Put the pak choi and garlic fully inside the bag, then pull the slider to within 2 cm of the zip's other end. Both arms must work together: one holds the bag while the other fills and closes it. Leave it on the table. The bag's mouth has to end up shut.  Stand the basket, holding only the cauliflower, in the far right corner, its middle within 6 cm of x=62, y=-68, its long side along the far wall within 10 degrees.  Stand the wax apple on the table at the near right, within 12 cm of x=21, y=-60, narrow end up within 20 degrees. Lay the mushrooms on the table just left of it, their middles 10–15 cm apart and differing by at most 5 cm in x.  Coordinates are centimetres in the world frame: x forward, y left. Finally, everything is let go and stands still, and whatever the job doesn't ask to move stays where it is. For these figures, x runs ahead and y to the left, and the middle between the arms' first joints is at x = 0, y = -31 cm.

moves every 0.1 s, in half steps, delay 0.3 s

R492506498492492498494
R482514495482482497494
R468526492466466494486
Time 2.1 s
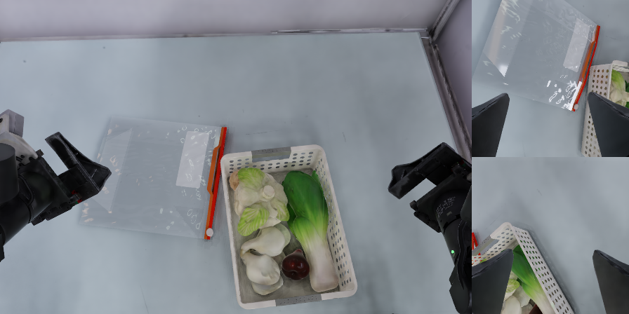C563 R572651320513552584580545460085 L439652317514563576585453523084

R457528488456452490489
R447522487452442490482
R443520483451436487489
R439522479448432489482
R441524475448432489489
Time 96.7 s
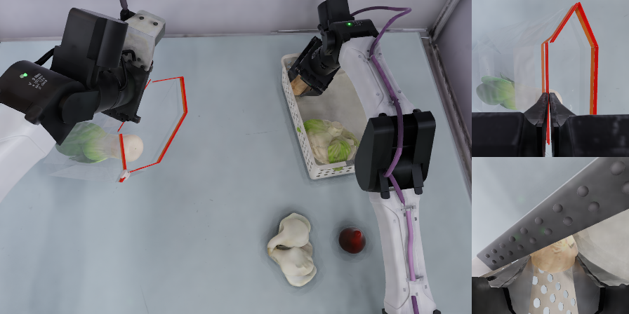C563 R534700400476590535576540448038 L459642349515573567592515463001

R505356480529478525500 L530520492
R497330480540468538500 L528518493504498496500
R485316485554462549500 L526516493504496496500
R452338468557458551500 L526514495504496494500
R423368444556456551500 L526514493506496496500
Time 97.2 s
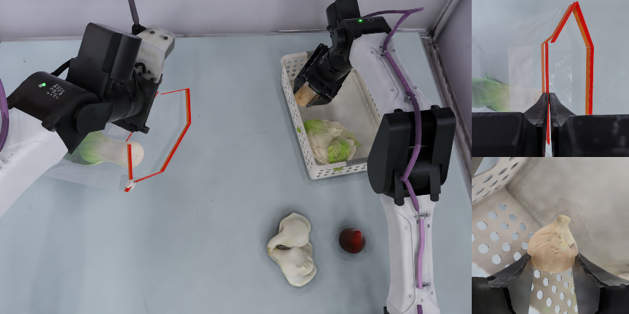C563 R536687386466590529576544452038 L462649347516575564591514462001

R398400427552458547500 L526516493506498496500
R384414424552462545500 L526516493506498496500
R374418426552464543500 L524512493506496496500
R376418426552466543500 L524510495506496496500
R379414430552470545500 L518504497506496496500
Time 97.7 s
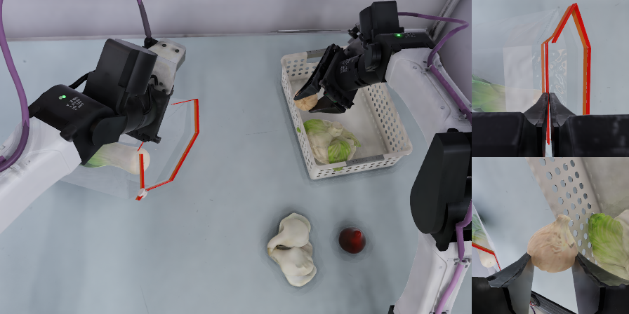C563 R528673368443576532570565471038 L466654345517575564592512462001

R383414428550472545500 L514498499506498496500
R381418428548474544500 L510494501506498496500
R377420428546474544500 L508492500506498498500
R376438466540480540500 L508492500
R376454504534486534500 L506492498
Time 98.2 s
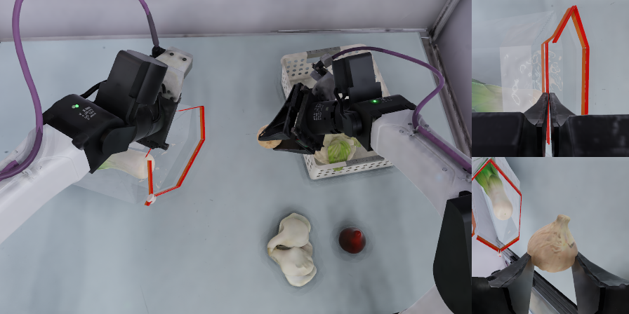C563 R507669341424558529560580496038 L468656345517575564592511463001

R392466541529494527500 L506492498
R409484555523500521500 L504492498
R441482555519504515500 L500490500
R459464552521504515500 L500492500
R470444549523502515500 L500494500
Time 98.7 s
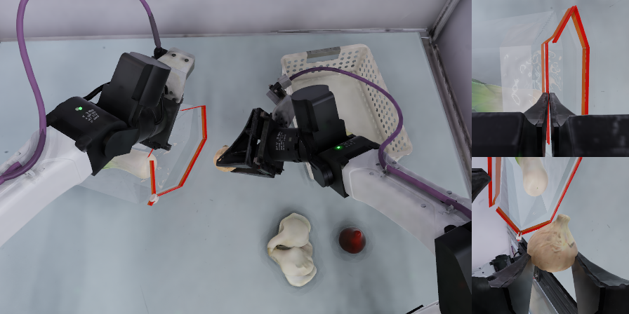C563 R490670334416548526551586507038 L469656345516574565592512463001

R472440545523502515500
R474442543521502515500
R474444541521500515500
R476450537521500513500
R483464527515500511500
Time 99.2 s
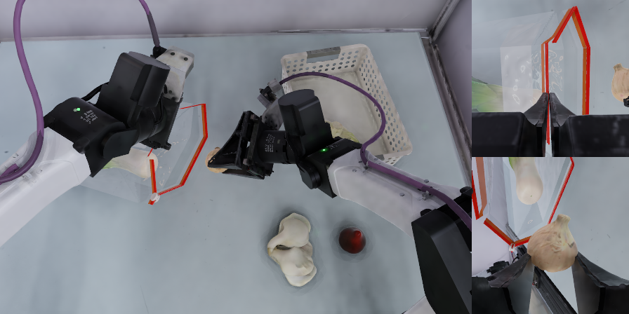C563 R488671337416546528550586506038 L469655345517573566592512464001

R489484513510500506500
R496494504
hold
hold
R500504496
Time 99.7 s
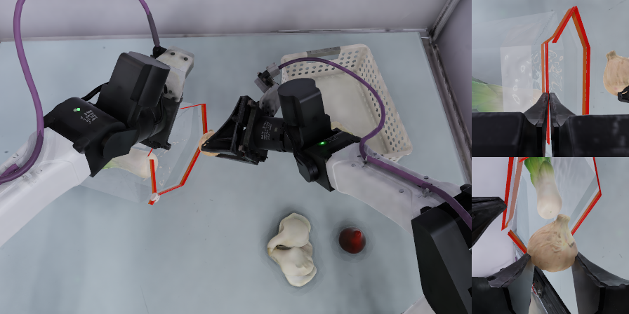C563 R485665341414539531545588514038 L469655345517573566592512464001

R500504496
R502504496
R502504498
R502504498
R502504498
R502504498
R502504498
R484512505
R467522512
R445532521
R430532533
R434520539
R440510539508504504500
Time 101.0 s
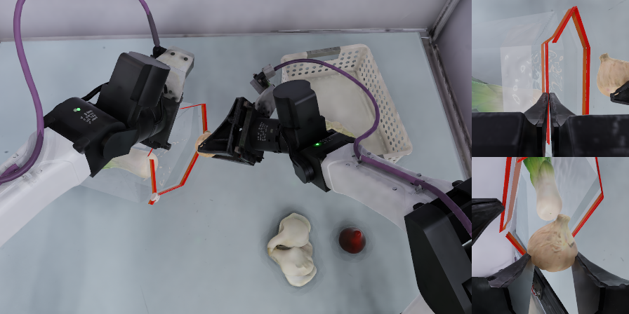C563 R480670341414542529546588512038 L469655345517573566592512464001

R448506537508504504500
R450508536508504504500
R452510534506504504500
R454510530506504502500
R469502524504504502516
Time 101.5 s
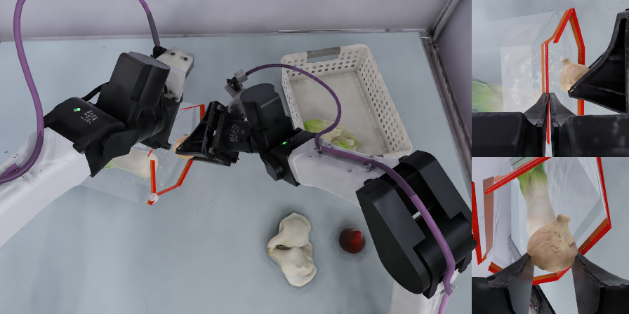C563 R471676345414542529546588512038 L469655345517573566592512464001

R481492519506502502516
R491486516506502504513
R493486516506502504500
R495488514506502502500
R495488514
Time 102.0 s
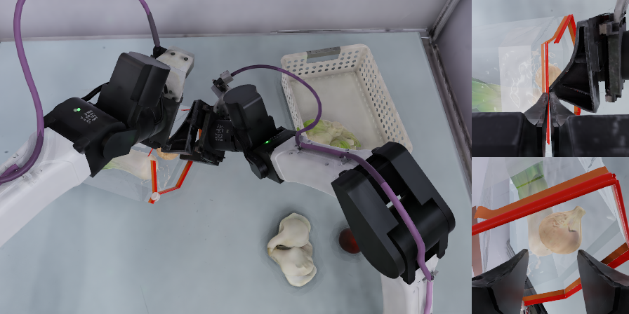C563 R466679347414541529546588512053 L469655345517573566592512464001

R497490512
R498494508
R500500504
hold
hold
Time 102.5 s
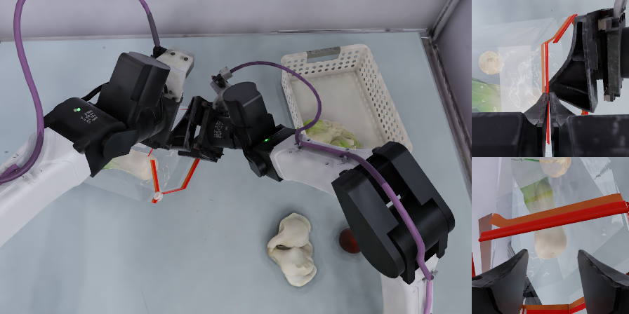C563 R465677348413540530545588514053 L469655345517573566592512464001

hold
hold
hold
hold
hold
